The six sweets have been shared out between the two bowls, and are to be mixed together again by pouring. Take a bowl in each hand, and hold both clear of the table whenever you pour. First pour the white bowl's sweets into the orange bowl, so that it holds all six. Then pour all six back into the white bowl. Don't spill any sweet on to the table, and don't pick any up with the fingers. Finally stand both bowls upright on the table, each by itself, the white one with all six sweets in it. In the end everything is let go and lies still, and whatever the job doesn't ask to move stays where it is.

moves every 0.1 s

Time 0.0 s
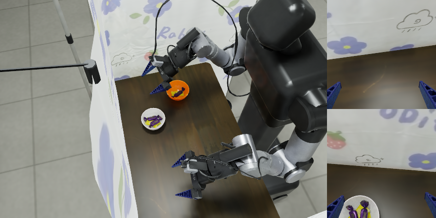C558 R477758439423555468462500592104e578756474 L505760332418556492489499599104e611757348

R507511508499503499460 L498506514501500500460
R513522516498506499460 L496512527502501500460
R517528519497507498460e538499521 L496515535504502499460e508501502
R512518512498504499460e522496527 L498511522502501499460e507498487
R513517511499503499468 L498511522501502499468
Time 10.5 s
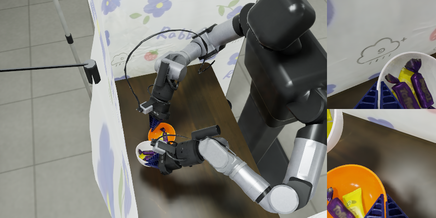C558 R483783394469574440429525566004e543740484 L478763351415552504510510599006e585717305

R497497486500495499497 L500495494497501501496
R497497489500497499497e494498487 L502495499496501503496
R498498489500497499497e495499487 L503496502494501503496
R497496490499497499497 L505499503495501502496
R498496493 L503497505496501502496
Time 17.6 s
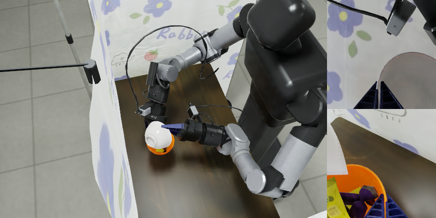C558 R480782384476555420418532547004e546743480 L492742379404472508472596504005e582737322

R501500502501504500497 L484488480513499489496
R502500503501505501497 L486491480514498489496
R502500504501506501497 L488492482514499490496
R501498504501506501497 L489496481514499489496
R500497506501506501497 L489495480514499489496
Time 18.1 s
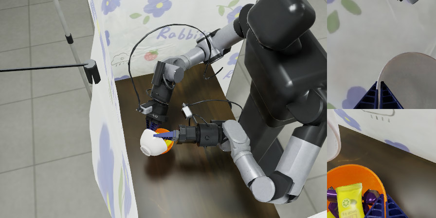C558 R480782386468557424422531555004e549745482 L486741369400491501492596525005e583730315

R499496508501507501497 L488495481514499489496
R498496510501508501497 L488495480514498489496
R497494512501508501497 L488496481514499489496
R495493514501508501497 L489496481513499490496
R494491515501508501497 L491498481513498490496
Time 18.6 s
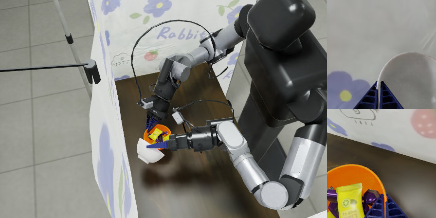C558 R478780392458558430430529566004e553747483 L480742359401515498512586549005e583721308

R493491516501508501497 L493501484514499489496
R492491516501508502497 L496504486514499489496
R492491516501508501497 L499506487513498490496e507489491
R493491515501507501497 L503511491513498490496e508493493
R492490515501507502497 L507515493514498489496
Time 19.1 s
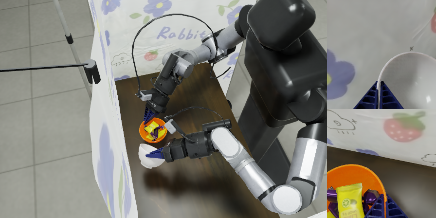C558 R474775400447559439441526576004e555747485 L480748352408538503528564571005e586713302

R492491516501507501497 L510519497514498488496
R492490515501507501497 L511521500513498489496
R492489514502506503497 L513525505513499489496
R492488512503505504497 L514527508514499488496
R492488510504504506497 L513527511514498488496
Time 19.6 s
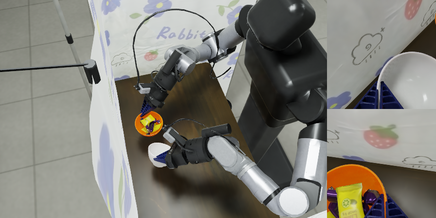C558 R470771407439559447448520583004e556748485 L487762355418556513538536585005e588711301

R492486507505503508497 L512527513513498489496
R497492502503502505497 L507516509508499494496e502509503
R498491499503501506497e503503495 L506516510508499493496e500510504
R496489500505501509497 L506522516512498489496
R498488497506500510497 L502522517514498488496
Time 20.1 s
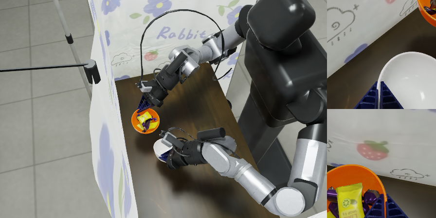C558 R467766409430555454448505585004e556748484 L491774362429567523540511591005e587715302

R500489494507500510497 L498518515513498489496
R501492494504500507497 L497510508508499494496
R502492492503500507497 L494507508507499495496
R501492492505500509497 L493507509509499492496
R504493489504499507497 L492505508509499493496
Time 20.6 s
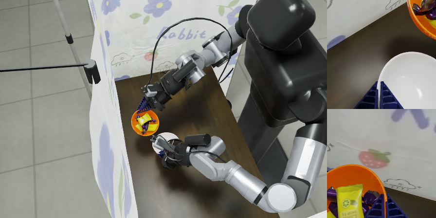C558 R468763406423549459448489585004e557749481 L490779368439572534538489592005e582715305

R502495494502500504497 L493503502504499497496
R502495494502500504497 L495503503504499497496
R502495494503501505497 L495502505505499496496
R503495493502500505497 L494501503504499497496
R502495494502500504497e497498501 L495501503504500497496
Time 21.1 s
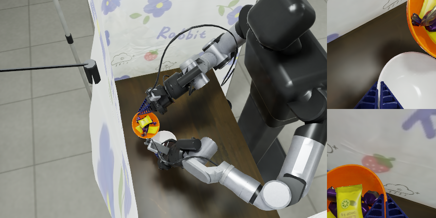C558 R469761403420545462449481584004e557750478 L487781369444573539536480591005e579715307

R502496495502500504497e496498501 L496502503504500497496
R502495494502500505497 L495501502504499497496
R502496495502501504497 L495501503504499497496
R502497496 L496500502
R500498498 L498499500
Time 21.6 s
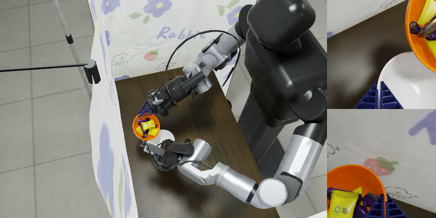C558 R469761401417543463450475583004e557750477 L486782370447574542535474590005e577715309

R500498500e498498504
R500497500e498498504
R500497500
R500497499
R500498500
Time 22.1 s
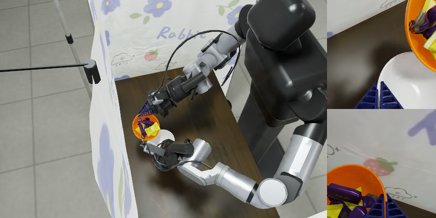C558 R469760401417542464451475584004e556750477 L486782370447574542535473590005e577715309

hold
hold
hold
hold
R502497498503497505497 L500500501
R504495496507494511497 L501500501501500498496
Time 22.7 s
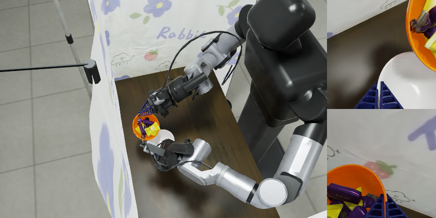C558 R469759400416538463450470581004e556750479 L486782370447574542534473590005e577715309

R505496494508494512497 L501500501502500497496
R505496493508494511497
R505496492508495511497 L500501502501501498496
R504496493507496511497 L501501502
R506498493507495510497 L500501501501500499496
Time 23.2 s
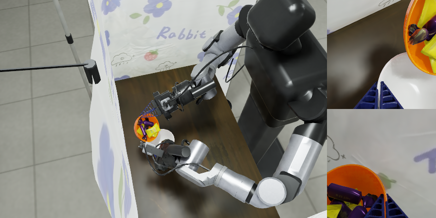C558 R472755396412524458452448571004e558750481 L486782370450574544534470589005e576715309

R506498495507496510497
R506498494506497510497 L500501501501500499496
R506499494506497510497 L501501502502501499496
R507499495506497509497 L501502502
R507498495505497509497
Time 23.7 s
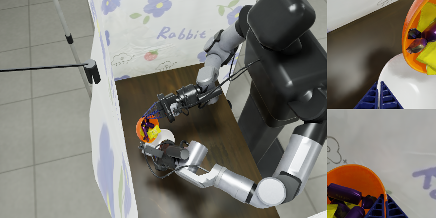C558 R475752393411512455460433562004e561751483 L486782371451574546534468588005e576716310

R507497495505497509497 L500501501502500499496
R507498496506498509497
R507497496505498510497 L499500500501501500496
R508498495505498509497 L500500501502501501496
R508499495505498509497 L499500501502500502496
